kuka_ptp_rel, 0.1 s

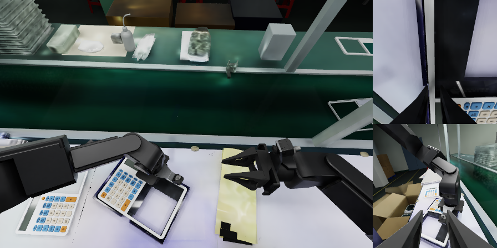R joints 3 40 26 -105 -42 60 3, 323 -76 270, 0 100 0, 98 0 -17, 33. L joints 33 -31 -78 91 19 -52 -62, 368 125 41, -2 0 -100, -88 47 2, 16. Torso joints 0. Base. Camera 220 23 651, 50 -1 -86, 0 -100 1

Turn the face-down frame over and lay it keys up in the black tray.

R: GRIP(33.7)
L: PTP_REL {A1 0.27, A2 -0.13, A3 0.00, A4 0.95, A5 1.39, A6 -0.07, A7 -1.26}
L: GRIP(16.4)
